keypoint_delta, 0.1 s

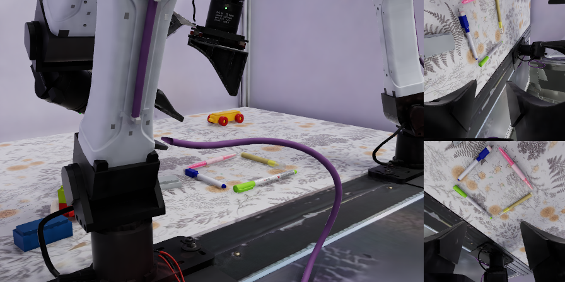R 30 91 797, -23 97 0, 0 0 100, 84. L -73 145 667, 55 43 72, 48 -87 15, 43. Camera 258, 0 24 97, 100 0 0

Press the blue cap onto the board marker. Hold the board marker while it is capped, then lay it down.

R500497500499499493498500502 L500500500502496501498504499
